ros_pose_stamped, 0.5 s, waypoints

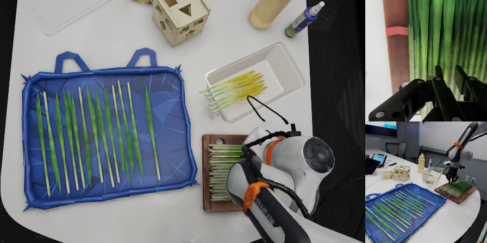R 443 -128 83, -1 1 -100, -100 2 1, 23. Camera 435 198 853, 17 -15 -97, -1 -99 15
pose: {position: {x: 0.4435, y: -0.1278, z: 0.0831}, orientation: {x: -0.701, y: 0.713, z: 0.008, w: 0.000}}
gripper: {position: 0.0225}

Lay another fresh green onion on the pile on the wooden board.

pose: {position: {x: 0.4608, y: -0.0079, z: 0.1264}, orientation: {x: -0.476, y: 0.879, z: 0.003, w: -0.002}}
gripper: {position: 0.0219}
